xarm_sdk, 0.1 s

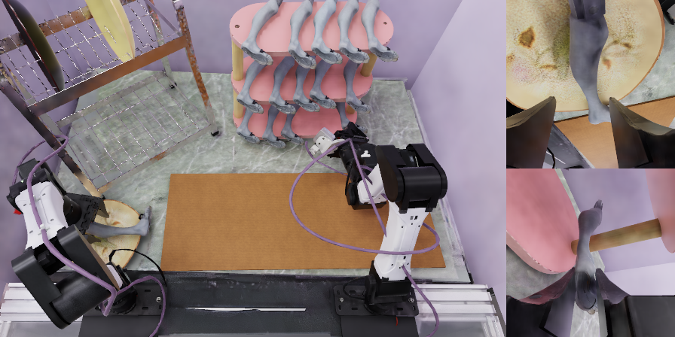R 471 -282 92, 98 20 -7, 14 -38 92, 21. L 163 381 75, 14 0 -99, 98 -17 14, 60. Camera -184 19 944, 52 -2 -86, 0 -100 3
right.set_servo_cartesian([471.1, -281.6, 92.2, 94.3, -23.3, 100.0])
right.set_gripper_position(205)
left.set_servo_cartesian([163.2, 381.3, 74.6, 172.2, -1.4, 80.2])
left.set_gripper_position(581)

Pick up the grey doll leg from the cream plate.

right.set_servo_cartesian([472.8, -280.7, 90.3, 93.8, -23.2, 100.1])
right.set_gripper_position(0)
left.set_servo_cartesian([165.7, 379.2, 66.3, 171.9, -2.1, 80.3])
left.set_gripper_position(583)
